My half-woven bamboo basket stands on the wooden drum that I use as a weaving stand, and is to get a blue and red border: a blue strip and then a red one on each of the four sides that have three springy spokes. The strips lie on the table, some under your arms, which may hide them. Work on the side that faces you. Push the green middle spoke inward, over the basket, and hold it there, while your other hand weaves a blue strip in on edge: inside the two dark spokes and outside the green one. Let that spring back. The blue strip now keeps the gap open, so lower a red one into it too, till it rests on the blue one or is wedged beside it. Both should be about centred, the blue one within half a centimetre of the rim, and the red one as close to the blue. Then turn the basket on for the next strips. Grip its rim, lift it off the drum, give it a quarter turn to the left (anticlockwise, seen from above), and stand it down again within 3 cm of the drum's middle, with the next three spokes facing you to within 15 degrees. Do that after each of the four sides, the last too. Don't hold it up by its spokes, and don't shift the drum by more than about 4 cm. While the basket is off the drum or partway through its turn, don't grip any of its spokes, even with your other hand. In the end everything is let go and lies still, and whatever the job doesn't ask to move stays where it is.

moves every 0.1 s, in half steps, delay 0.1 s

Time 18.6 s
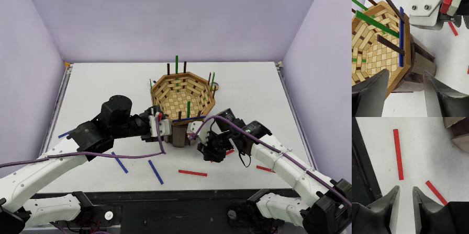C557 R524702337443581513524502597019 L497662350588536532511548413044

R510608484504492476509 L501506490486508497500
R506592494505494480506 L497504490490506499500
R503580499503494484500 L497504490490504499500
R501558503504496489500 L496506492492502499500
R502542505503498491500 L496506492492502499500
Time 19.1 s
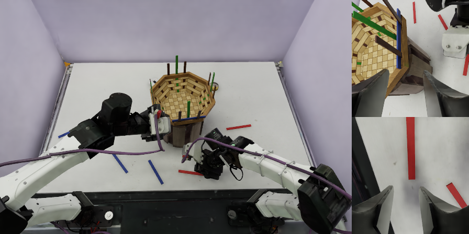C557 R527723331456589506518502598032 L497662350589536528510546412044

R500520506506498496500 L496506492492502499500
R500508506505498498500 L496506492492502499500
R501504504 L496506494494502500500
R502502505 L498504495
R503502503 L498502495
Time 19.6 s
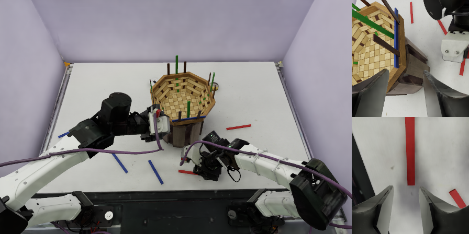C557 R527727331456590506518502598032 L497663349589536526509543410044

R504502501
R504502501
R504502499
hold
hold
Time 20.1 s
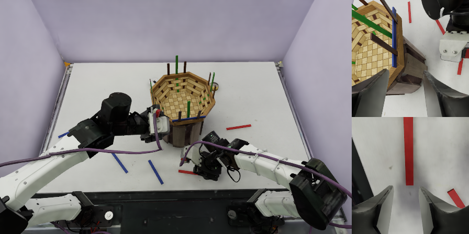C557 R527727332457590507517500599032 L497663349589537526509542410044

hold
hold
hold
hold
hold
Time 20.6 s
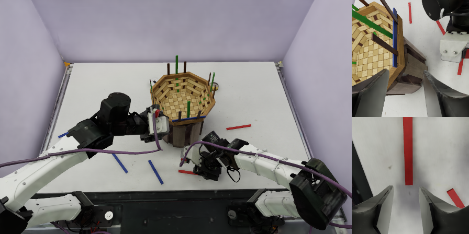C557 R527727332458590507517500599032 L497662348590536526509542410044

R501510503500498500500
R501518509502496501500
R501522509
R498520512502500501500
R494514513
R494512513
R494512511
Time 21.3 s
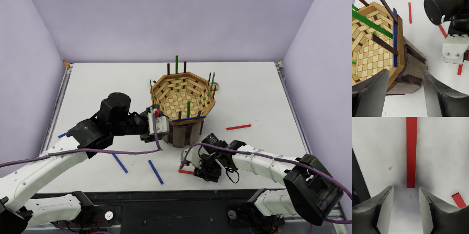C557 R528731331459591505515501599032 L497662348590536526509542410044

R496510511
R497510509
R502512507
R502510505
R503508503
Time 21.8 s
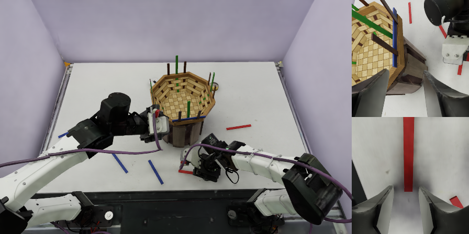C557 R527731332458591507515499599032 L497663348590536526509542410044

R504508501
R504508501
R504508501
R504508501
R504508501
R504508501
R502508501
R502508501
R504508501
R504508501
R504508501
R504508499
R504508499
R504508499
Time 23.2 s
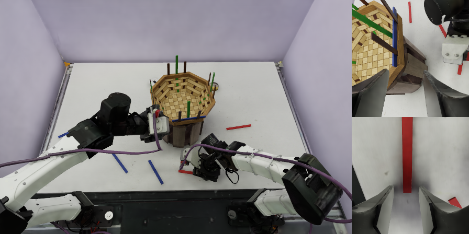C557 R527731332457590507515499599032 L496663348589536526509542410044

R505508498
R504510499
R504514499
R504514499
R504514499
R504512499
R504510499
R504510499499500497469
R504510499499500497469
R505510498497500497478
R511508493496502494492
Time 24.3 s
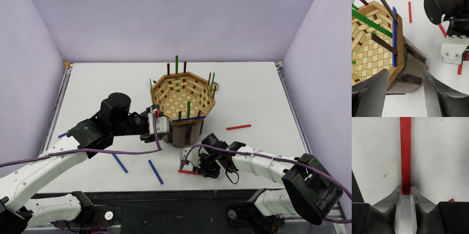C557 R526731333456589509515498599010 L496663348589536526509542410044

R511508493496502494492
R510506495496500494492
R523488495504500489492
R534468499513500481492
R538422511536496481492
R536380523555492483492
R521338537574486490492
R512312551583482493492
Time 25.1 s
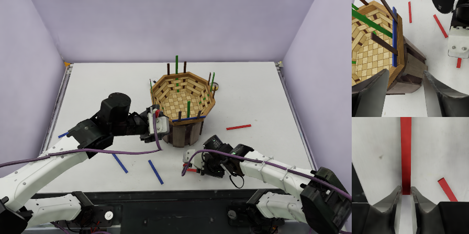C557 R531723334462590522512481597010 L496663348589536526509542410044

R511302555587482494492
R513298553589482495492
R513298549589482495492
R509294546591480496492
R504288542591480500492
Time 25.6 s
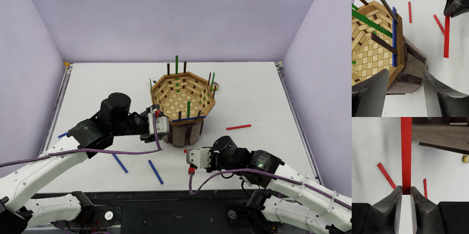C557 R531692341455569557499436577010 L496663348589536526509542410044

R504282537592478503492
R498280535592478509492
R494276534592478515492
R491294533584482519492
R488314534578486521492
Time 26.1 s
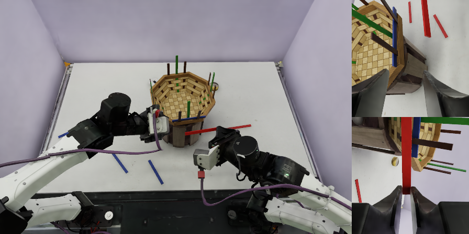C557 R530663347445537575489408538010 L496663348589536526509542410044

R484346535567490521492
R478374533560490523492
R469426534548492519492
R460464537538494513492
R464480530528494510492
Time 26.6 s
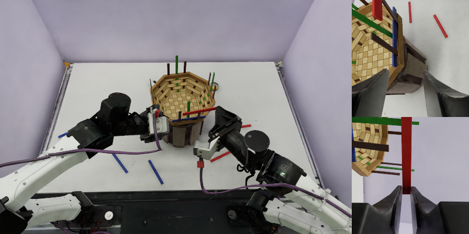C557 R527650355441511580492401508010 L496663348589536526509542410044

R472476524521496512492
R488454511520498515492
R497444501517498517492
R501440496516498516492
R504448495512498515492
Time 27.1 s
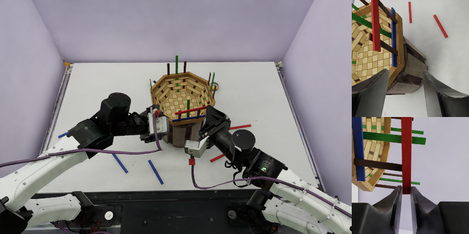C557 R522655360440508580490401503010 L496663348589536526509542410044

R503454497511498512492
R504456495511498512492
R503458497509500512492
R504464495507500509492
R503474497504500506492
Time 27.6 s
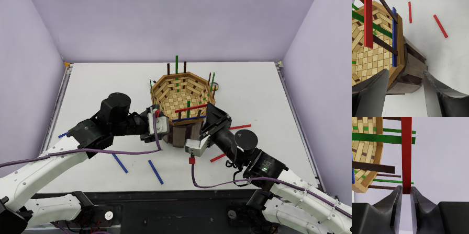C557 R522651360440504580494400500010 L496663348589536526509542410044

R501480498
R501484498
R500488500
R500496500
hold
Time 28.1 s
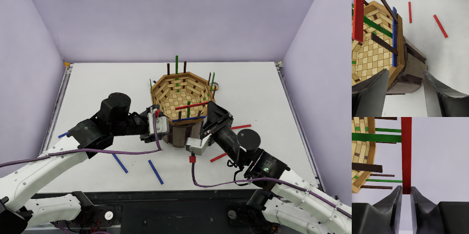C557 R522648359440501580496400498010 L496663348589536526509542410044

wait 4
R502504505499506502492
R502504511499510502492
R500514511501510504492
R500522511502510505492
R498540506502506505492
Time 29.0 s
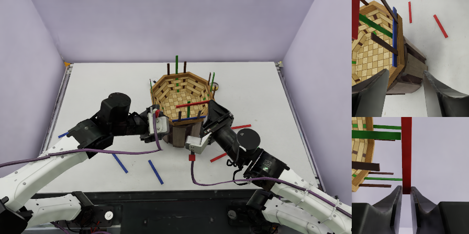C557 R523647360442499581497400497010 L496663348589536526509542410044

R496564501
R494588500
R491594497
R491584497496502499492
R493572495496502499492
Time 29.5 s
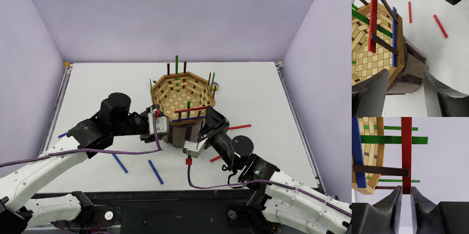C557 R522658361442499582497400497010 L496663348589536526509542410044

R499542497
R503528497
R505520498
R503520497
R503524497
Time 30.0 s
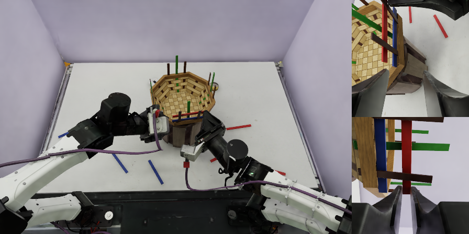C557 R520663361443500582497400497010 L496663348589536526509542410044

R503526497
R503524497
R503516499
R502506501
hold
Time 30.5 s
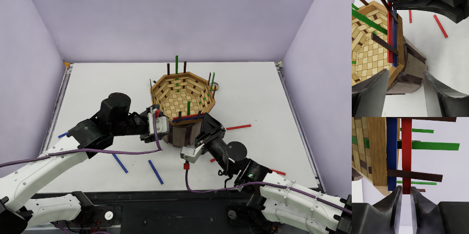C557 R521666361443501582496400499010 L496663348589536526509542410044

hold
hold
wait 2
R500500500499500497508 L485502495482504498500
R500498500 L470500488465508496500
R500498500499500497514 L439492506446504492500
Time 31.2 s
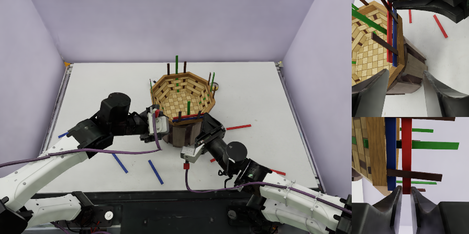C557 R521666361443501582497400499010 L496663349590536525509540409044

R500496500499500497507 L419480520434500488500
R504500501499502497500 L401472548426492481500
R508502503497506497500 L394476561419488478500
R509506486494504498500 L395486571412484478500
R507510467492500499500 L399492577410482477500
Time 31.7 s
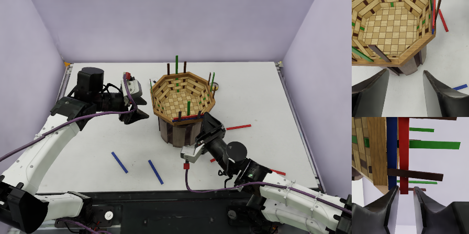C557 R521666361444501583496400499018 L476660366589537526525508404044

R506516458480494508500 L420494578414480480500
R509524461469492515500 L437496578415480483500
R515530476450492523500 L472498573420478487500
R511526481437490529500 L497500571424476488500
R504498482429488539500 L525508555429474490500
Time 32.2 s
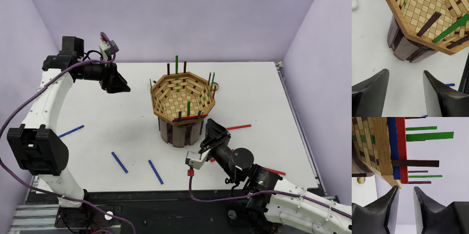C557 R523667354441505580507401511018 L460661392587542527542467416044

R500476483423488545500 L542512549435470492500
R493468478420486548500 L563520539438466495500
R488470475417482549500 L576522537442464497500
R485478471416480547500 L582522539450464497500
R483482469414480546500 L584522544456464498500
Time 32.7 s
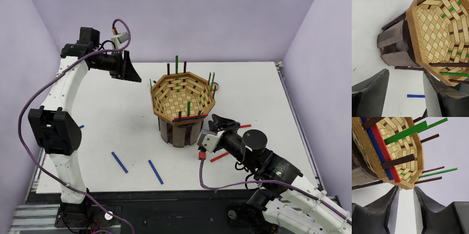C557 R525658354435516574534418547018 L468666403584548526553440440044

R484474467416480547507 L577520542463468498500
R484466467417480549507 L571516540469474498500
R490462469422482547511 L554508527479482499500
R492460470427484546507 L538502518488490498500
R492462470435484541507 L529502502494500500500
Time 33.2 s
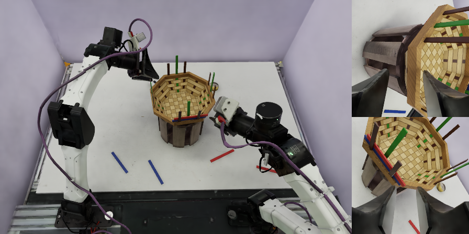C557 R526651354427526563550458576027 L482672410580554527560430462044

R494462468443486537500 L526504492498508499500
R497464471453488532500 L525506490500512500500
R501464473461490527500 L522512484498512499500
R503470478472492520500 L518506485498510499500
R504472482481494512500 L513498486498508499500
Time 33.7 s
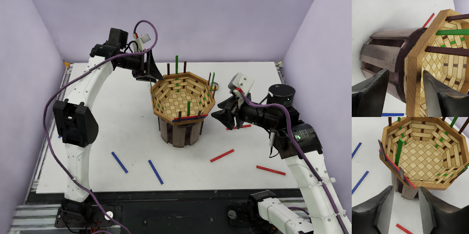C557 R528645354421527554554491583031 L485675410580554526560430462044

R501480484488494509500 L511496487498508499500
R500484483492494506500 L509496486499508497500
R497488484494494504500 L510496484498508499500
R498488487497494503500 L508494482498508499500
R498488487 L508494484498506499500
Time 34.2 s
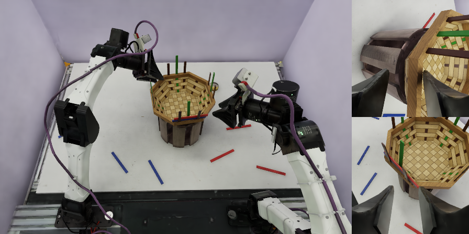C557 R528644354419527553554499584031 L485675411580555525560430461044

R498488487 L506494487499506497500
R500488489 L505496491
R500492494 L501496496
R499496496
hold
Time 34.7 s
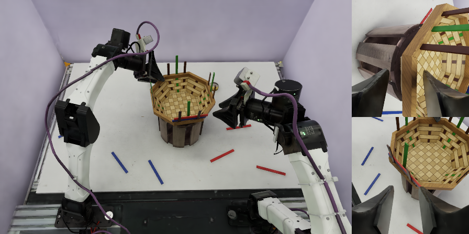C557 R528642352418526551553500585031 L486675409581554522558429460044

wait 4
L504502499
L510504497502500501500
L513508492
L516510491
L512506489
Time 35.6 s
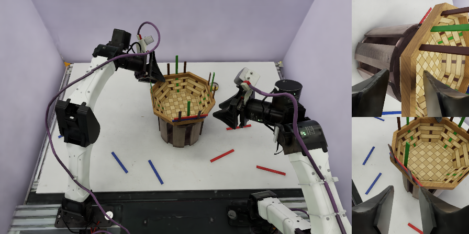C557 R528642352418527550552501585031 L488676408581554521558429460044

L506492494
L503480499506496500492
L498478499506496500492
L499476497506496500489
L499476497506496500494
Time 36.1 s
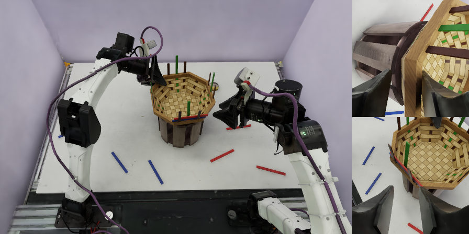C557 R528642352418527550552500585031 L489679407581555519558429460037

L498478499506496500490
L498484499506496500493
L499496502502498501489
L499508502499498502493
L501508503497500501495
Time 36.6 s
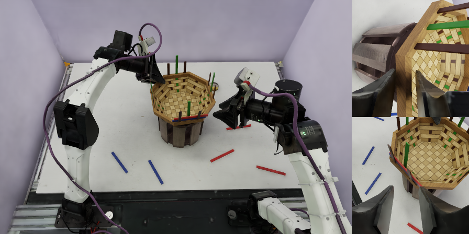C557 R528642352418527550552500585031 L489675407581554523558430458022

L502508501
L502508501
L502506501
L502506501498500499494
L502506501498500499493
L502506501498500499494
L502506501498500499504
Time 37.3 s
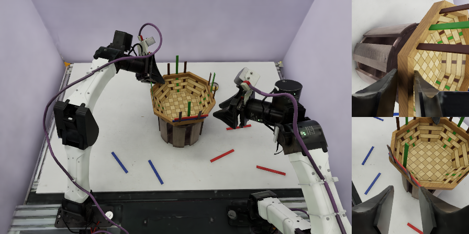C557 R528642352418527551553500585031 L489675407581554523558430459020

L502506501
L502506501498500499490
L502506501
L502506501
L502506501
L502504501
L499488502497498501490
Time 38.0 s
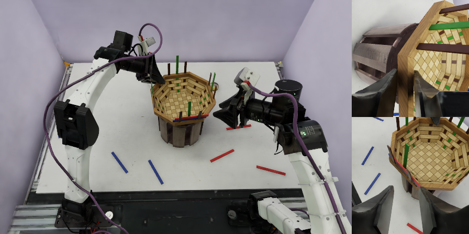C557 R528642352418527551553500585031 L489675407581554523558430459019

L499472504496496501490
L493452508497486501490
L487436508500474500490
L473432493500458500490
L462424481503444497490
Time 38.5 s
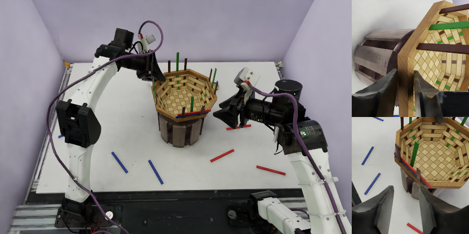C557 R528642352418527551553500585031 L489675409579556526561430465019

L453414465508432496490
L449414463513424498490
L454418469518420496490
L459430473518420496490
L461442474518418496490
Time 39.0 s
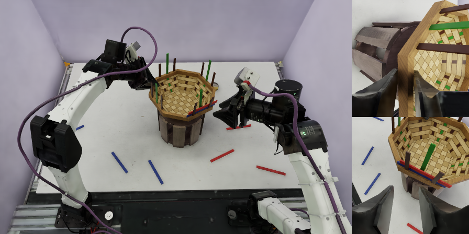C557 R528642352418527551553500585031 L482671398562561549572432492019

L460446475519416494490
L459446473519414494490
L459442471520412492490
L464438470522410493490
L464442469522408491490
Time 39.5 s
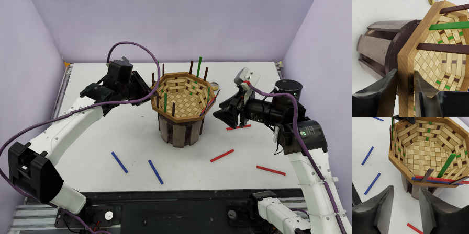C557 R528642352418527551553500585031 L479671387535562570572434521019

L470452464520410490490
L470462460518412491490
L473474463517418493490
L478480467517424493490
L482488479517436495490
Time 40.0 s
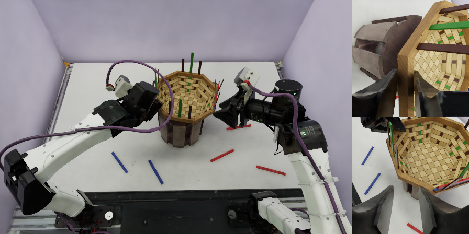C557 R528642352418527551553500585031 L483670374507559581560433544019

L487494489516444497490
L486492497515458501490
L485486501514468503490
L477482507511478504490
L471480509511482506490
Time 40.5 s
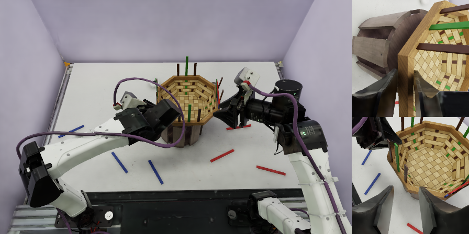C557 R528642352418527551553500585031 L487675369492558581549431554019

L469478510510486508490
L468478512509488510490
L468476512511488510490
L468476512511490510490
L471478511509490510490
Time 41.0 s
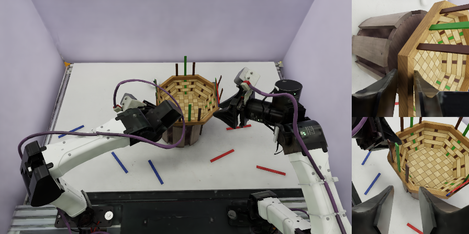C557 R528642352418527551553500585031 L487675369490558581547431555019

L477478511510492508490
L486478510509494503490
L495482509509496499490
L500486506505498498490
L502490505
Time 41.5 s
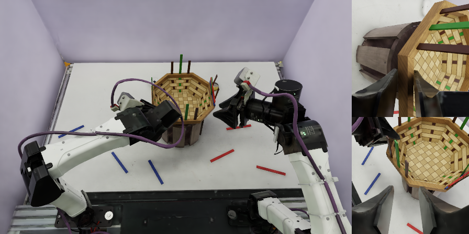C557 R528642352418527551553500585031 L483673370484554582549432554019

L506490502
L506494502
L506496502
L504498501
L504498499
L504498499
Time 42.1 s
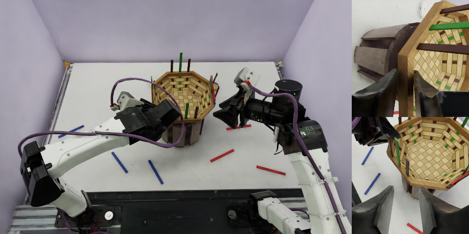C557 R528642352418527551553500585031 L484672370485554583548431554019

hold
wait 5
L500508500
L500514500
L500522500
L496530499497500503490
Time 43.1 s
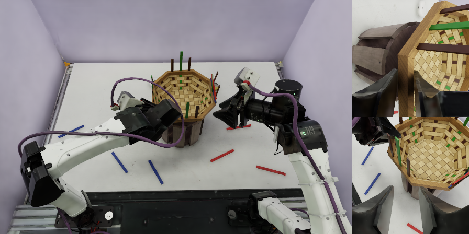C557 R528642352418527551553500585031 L484671371486553584547429553019

L495532496
L493528495496500505490
L495524496497500503507
L493524495
L493522495496500505514
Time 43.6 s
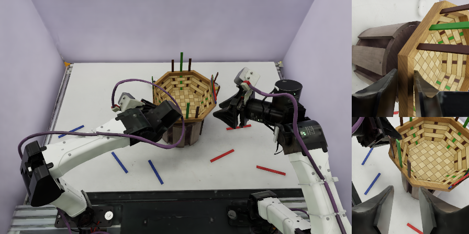C557 R528642352418527551553500585031 L485673371486553584547429553019

L493520495
L491520495496500505510
L489522494495500507500
L489520494495500507500
L491512495496500505500
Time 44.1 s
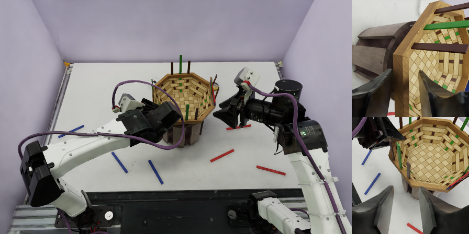C557 R528642352418527551553500585031 L485674371486553584547429553032

L493508495
L491508495496500505512
L491510495495500507512
L483494483494500506510
L475478474494502506500
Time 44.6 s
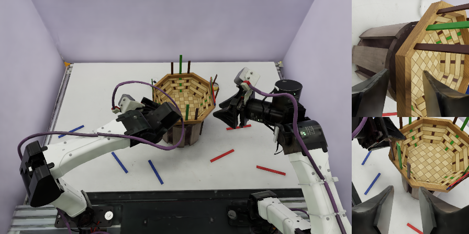C557 R528642352418527551553500585031 L484675370485553583547430553043

L466464463492504506500
L465450456490506505500
L474466442483508505500
L482490430476510509500
L504540404462520517500
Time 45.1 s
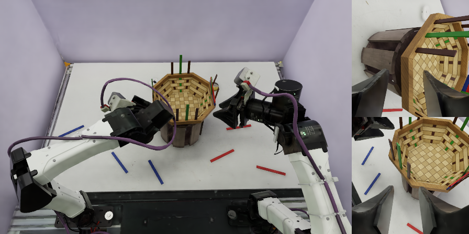C557 R528642352418527551553500585031 L478668365485555582548432555044

L521572385452526521500
L533606376447532526500
L535632375441534530500
L530660383439534536494
L526676390438534538494
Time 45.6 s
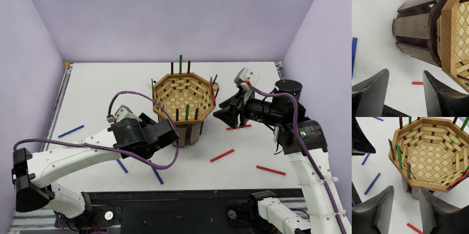C557 R528642352418527551553500585031 L482680347491571570564450558044

L520674401441532537492
L521668408444532533500
L523650421452530528494
L522638431457528525500
L517616446466524520500
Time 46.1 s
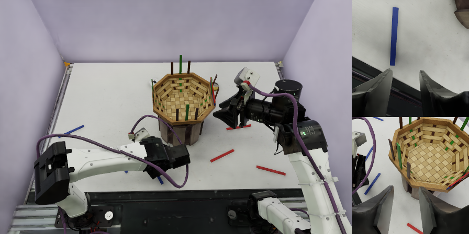C557 R528642352418527551553500585031 L484709332483586549580484557034

L512600460471520517500
L504578470476514513500
L500560477481510512500
L496540480486508510500
L495526483488506509500
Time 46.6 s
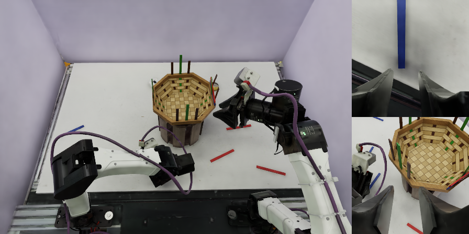C557 R528642352418527551553500585031 L486724328480589540585496553033

L493520483488506509500
L491518484488504509500
L491518484488504509500
L491518484490504509500
L491516484491504507500
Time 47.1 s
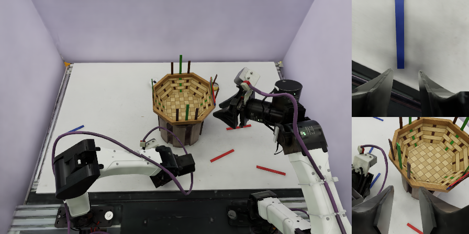C557 R528642352418527551553500585031 L486725328480590539586497552033

L491510488494502506500
L494504492
L495500496
L495500496
L494498498
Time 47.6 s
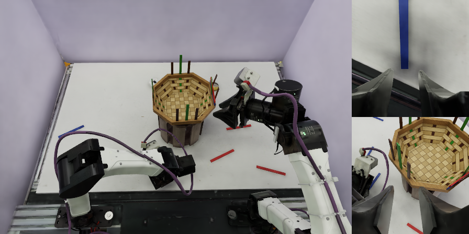C557 R528642352418527551553500585031 L486727326478591536586500551033

hold
hold
hold
hold
hold
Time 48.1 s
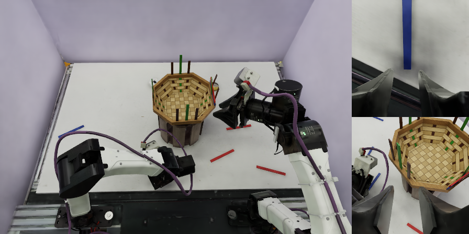C557 R528642352418527551553500585031 L485727326477590536586502551033

L506506500
L509516499501500496500
L509522499
L508524501
L508524503
L511522504
L509520503
